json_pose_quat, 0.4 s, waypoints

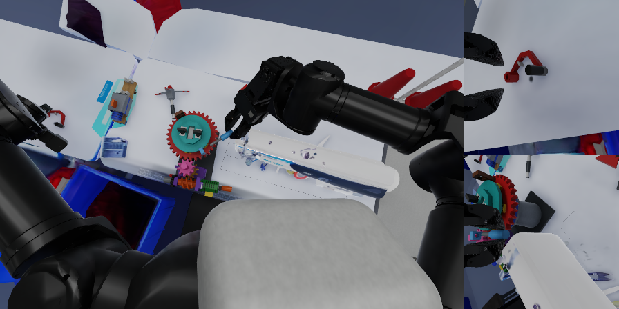R 343 112 215, -35 33 -88, -70 -72 0, 16. L 288 847 50, 30 54 -79, -87 49 0, 38. Camera 149 58 863, 20 5 -98, 24 -97 0
{"right": {"position": [0.343, 0.112, 0.215], "rotation": [0.093, -0.898, 0.363, 0.230], "gripper": 0.016}, "left": {"position": [0.288, 0.847, 0.050], "rotation": [0.282, -0.478, 0.815, 0.167], "gripper": 0.038}}

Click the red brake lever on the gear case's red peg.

{"right": {"rotation": [0.093, -0.898, 0.363, 0.231], "gripper": 0.000}, "left": {"position": [0.297, 0.864, 0.024], "rotation": [0.282, -0.479, 0.814, 0.167], "gripper": 0.042}}
